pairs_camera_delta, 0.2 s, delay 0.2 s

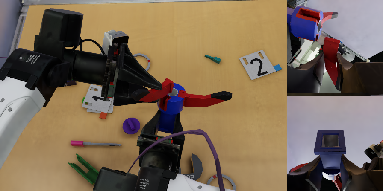R 51 41 669, 25 -68 69, -97 -20 15, 31. L 16 -11 588, 98 16 14, 21 -81 -55, 25. Camera 854, -10 -43 -90

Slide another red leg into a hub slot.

R: position x=+0 y=+0 z=+0 rotation rx=+0.0 ry=+0.1 rz=-0.1 grip=-15 | L: position x=-2 y=+8 z=+11 rotation rx=-0.4 ry=-0.5 rz=-0.3 grip=-13
